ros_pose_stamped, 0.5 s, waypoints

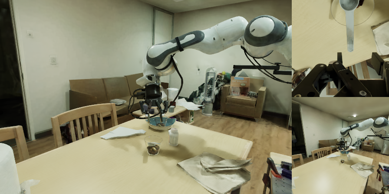R 608 101 174, -38 45 -81, -77 -64 1, 53. Camera 235 757 458, 53 -82 -22, -84 -55 2
pose: {position: {x: 0.6079, y: 0.1006, z: 0.1742}, orientation: {x: -0.861, y: 0.405, z: 0.281, w: 0.129}}
gripper: {position: 0.0533}

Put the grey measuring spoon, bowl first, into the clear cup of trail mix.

finished: true
